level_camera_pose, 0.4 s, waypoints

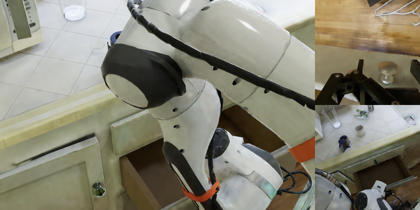R 196 1024 638, 27 94 22, -82 34 -46, 75. Camera 757, 0 73 68, 100 0 0
R549756410527594522418534454075

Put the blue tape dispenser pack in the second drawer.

R542732407513599511415516450075
